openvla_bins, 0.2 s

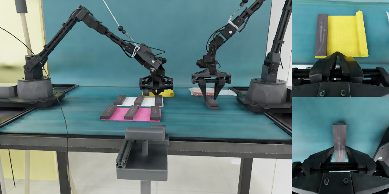R 264 2 976, 0 97 24, 100 0 -2, 32. L 49 -17 1137, 4 51 86, 100 -1 -5, 0. Camera 265, 0 -97 -23

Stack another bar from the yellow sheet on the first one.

128 128 128 128 128 128 56 128 128 128 128 128 128 1
